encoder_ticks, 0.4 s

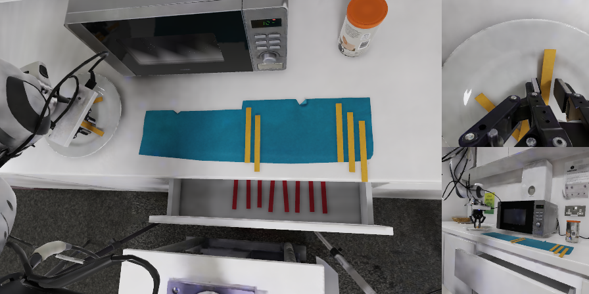R joints 10 11 23 -117 -4 128 -31, 491 311 33, 0 1 -100, -91 41 1, 24. Camera 293 -198 714, 20 21 -96, 5 -98 -20
2165,2178,2306,715,2001,3505,1697,24

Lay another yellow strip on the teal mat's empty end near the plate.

2166,2191,2305,701,1993,3530,1703,24
